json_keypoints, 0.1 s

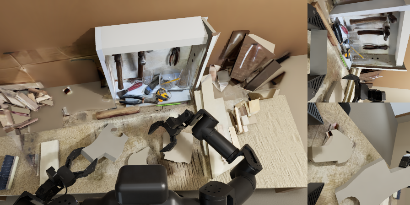R 339 -45 89, -41 70 -58, 86 50 0, 108. L 273 252 176, 75 -63 -20, -65 -76 -1, 80. Camera -30 -35 1223, 48 -2 -88, -2 -100 1
{"right": {"points": [388.8, -130.0, 158.5, 284.0, -77.7, 89.5, 394.3, -13.2, 89.1]}, "left": {"points": [183.1, 327.4, 199.8, 240.6, 213.6, 175.0, 305.1, 289.6, 176.2]}}

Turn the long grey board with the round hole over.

{"right": {"points": [389.0, -130.0, 158.4, 284.3, -77.6, 89.5, 394.4, -13.3, 89.1]}, "left": {"points": [173.1, 334.3, 186.4, 243.8, 236.7, 159.2, 281.7, 281.9, 159.3]}}
